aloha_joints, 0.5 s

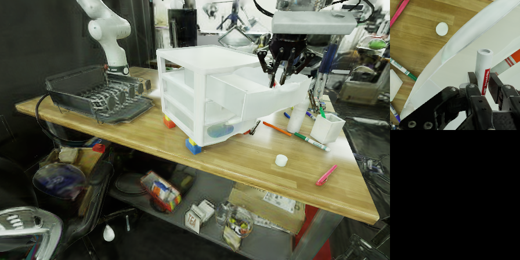R joints 0 0 13 -132 -12 136 58, 522 104 275, 11 -10 -99, 60 80 -1, 17. Camera 177 527 438, 75 -39 -54, -45 -89 2
[0.008, -0.002, 0.231, -2.303, -0.211, 2.380, 1.007, 0.20]

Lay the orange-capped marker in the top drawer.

[0.010, 0.046, 0.226, -2.311, -0.271, 2.456, 1.081, 0.04]
